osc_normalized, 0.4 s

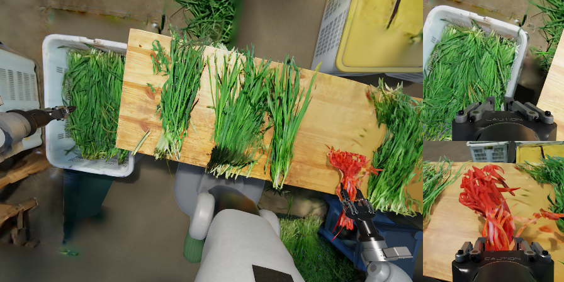R 214 -403 56, 69 26 -67, 26 -96 -9, 44. L 204 627 104, 18 9 -98, 43 -90 0, 16. Camera 345 174 723, -18 -4 -98, 29 -96 -1

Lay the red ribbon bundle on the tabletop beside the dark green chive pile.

[0.001, 0.003, 0.018, -0.002, -0.003, 0.003, 1.00, 0.000, 0.000, 0.000, 0.000, 0.000, 0.000, 0.67]
